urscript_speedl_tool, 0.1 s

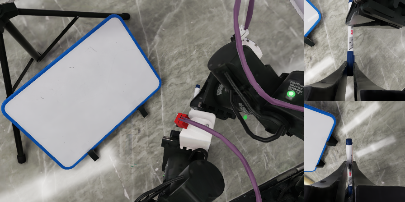R 97 642 183, -33 85 41, 88 44 -20, 9. L 72 646 101, 22 52 82, 97 -8 -21, 11. Camera 755, 0 96 28, 100 0 0

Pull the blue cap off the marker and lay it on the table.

speedl(in_tool([0.000, 0.000, 0.000, 0.00, 0.00, 0.00]), a=5) # right
rq_move(255) # right
speedl(in_tool([0.000, 0.000, 0.000, 0.00, 0.00, 0.00]), a=5) # left
rq_move(255) # left
